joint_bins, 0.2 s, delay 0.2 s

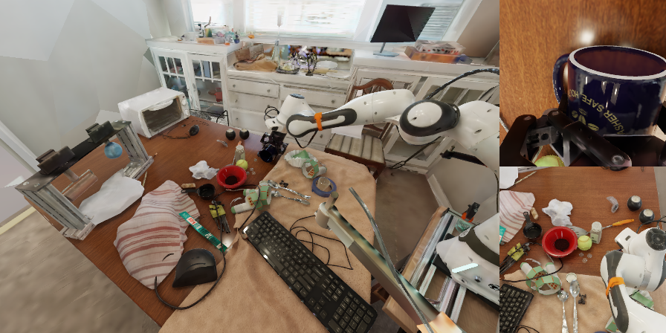R joints -14 72 39 -54 -32 131 -99, 826 131 34, 19 22 -96, -89 -37 -27, 83. Camera 255 718 677, 58 -45 -68, -62 -79 0

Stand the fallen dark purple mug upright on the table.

129 128 128 129 128 127 128 255
